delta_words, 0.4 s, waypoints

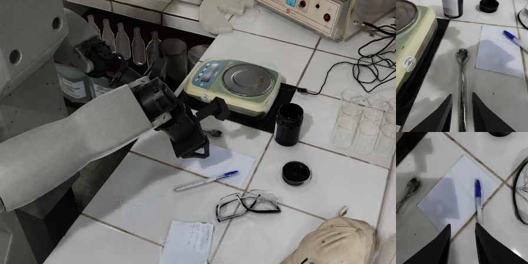R 8 774 736, 44 87 23, 30 9 -95, 30. L -68 795 894, 80 56 -20, -24 0 -97, 24. Base. Head 0 59. Camera 859, 0 70 71, 100 0 0

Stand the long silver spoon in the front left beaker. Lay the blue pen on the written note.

R right 2 down 14 near 27 tipnear 7 tipleft 3 open 1 L right 0 open 1 B500500500
